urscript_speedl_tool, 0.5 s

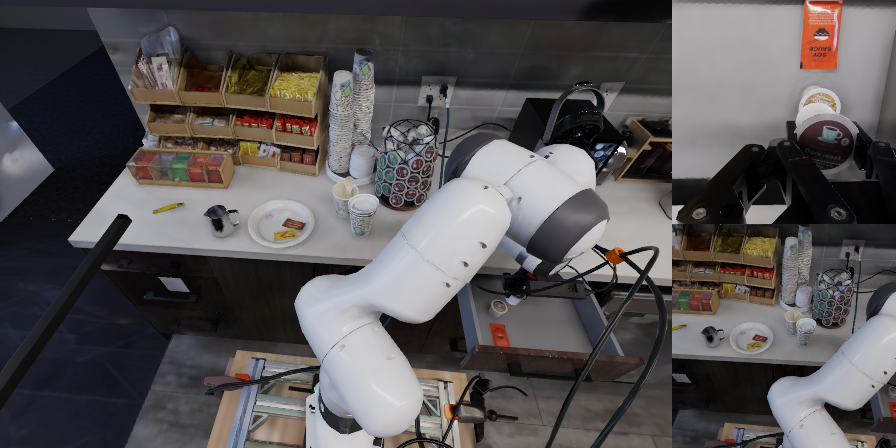R 544 884 513, -1 100 0, -100 -1 8, 45. Camera 852, 0 74 67, 100 0 0

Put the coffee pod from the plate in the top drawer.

speedl(in_tool([-0.003, -0.071, 0.069, 0.00, -0.01, 0.01]), a=5)
rq_move(243)
